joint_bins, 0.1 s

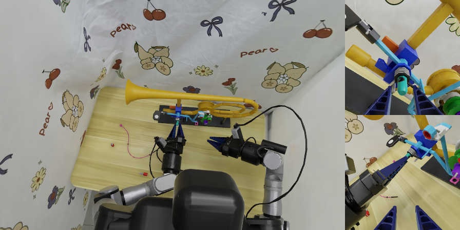R joints -12 -24 -10 -105 -86 76 -124, 396 -106 222, 40 86 -30, 73 -50 -47, 25. L joints -24 22 -62 -90 -73 63 -56, 472 51 172, 100 -3 1, -3 -73 69, 28. Camera 20 56 1292, 41 2 -91, 7 -100 1

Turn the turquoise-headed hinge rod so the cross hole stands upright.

128 128 128 128 128 128 128 59 129 128 127 127 127 129 129 69
